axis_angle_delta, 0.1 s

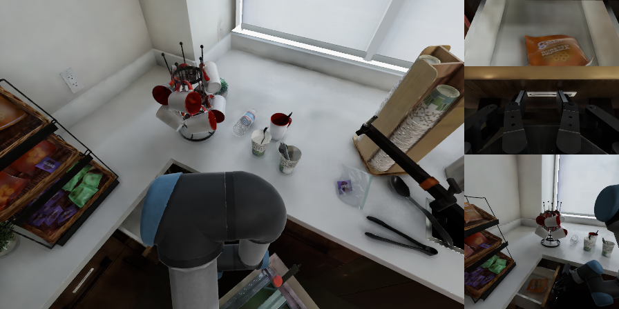R 531 42 -65, 56 36 -74, 54 -84 0, 40. Camera 147 4 817, 52 -30 -80, -49 -87 0

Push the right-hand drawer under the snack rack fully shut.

position: 1.8 1.2 -0.1; rotation: 0.62 0.55 0.56 0.1; gripper: 4.0
